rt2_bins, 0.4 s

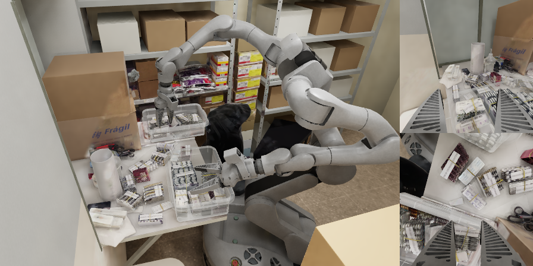R 578 -179 157, 12 -8 -99, 72 69 3, 59. L 342 270 198, 93 3 -36, 3 -100 0, 119. Camera 219 1010 932, 11 -82 -56, -99 -14 0

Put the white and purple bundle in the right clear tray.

0 116 161 117 114 117 183 128 128 128 128 128 128 128 2
